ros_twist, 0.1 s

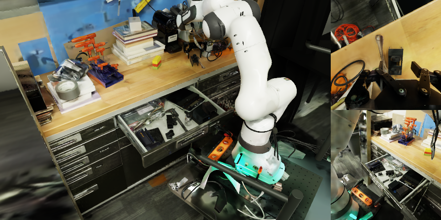R 604 -369 390, -3 0 -100, 64 77 -1, 69. Camera -219 756 1162, 52 -54 -66, -73 -69 0

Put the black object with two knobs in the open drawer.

twist: {linear: {x: 0.001, y: -0.002, z: -0.023}, angular: {x: -0.03, y: 0.00, z: -0.01}}
gripper: {position: 0.070}
